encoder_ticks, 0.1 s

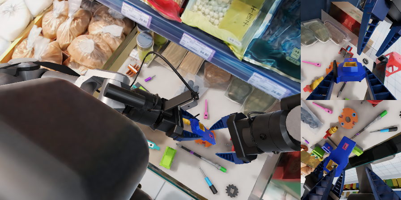R joints -48 -76 36 -101 -108 88 -14, 302 -211 220, -21 41 -89, -67 -72 -18, 65. L joints -36 31 -53 -120 35 43 57, 314 -148 192, 32 -83 -46, -76 -51 39, 56. Camera 112 -112 886, 28 18 -94, 54 -84 0
1500,1184,2463,894,817,3047,1888,65,1639,2399,1440,679,2444,2539,2696,56

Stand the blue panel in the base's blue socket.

1658,1124,2381,924,725,2973,1594,64,1500,2392,1449,793,2687,2613,2668,14
